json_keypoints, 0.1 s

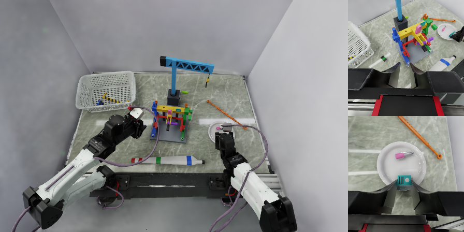R 225 -304 42, 82 -17 -55, -7 -98 20, 40. L 237 134 204, 73 -55 -41, -60 -80 1, 30. Camera -150 -2 952, 50 -2 -86, 0 -100 2
{"right": {"points": [126.7, -284.0, 108.3, 226.7, -275.1, 36.1, 222.8, -333.4, 48.2]}, "left": {"points": [149.8, 199.5, 253.2, 222.4, 114.0, 203.7, 252.0, 153.6, 203.5]}}

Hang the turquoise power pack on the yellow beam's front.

{"right": {"points": [127.1, -284.1, 108.1, 225.7, -294.7, 39.9, 224.4, -314.3, 44.0]}, "left": {"points": [149.8, 199.4, 253.2, 222.2, 113.8, 203.8, 252.0, 153.6, 203.6]}}
